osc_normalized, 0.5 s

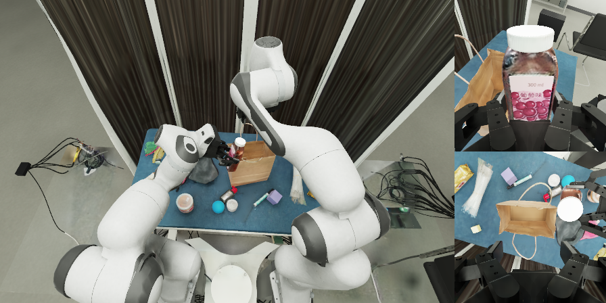R 480 -34 499, 1 1 -100, -31 95 0, 75. L 396 38 363, 18 -77 -61, -93 -34 16, 53. Camera -133 36 1229, 53 3 -85, 7 -100 1

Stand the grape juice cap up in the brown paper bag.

[0.002, 0.004, -0.006, 0.000, 0.004, -0.007, -0.78, 0.280, -0.154, 0.031, -0.220, -0.222, -0.045, 0.70]
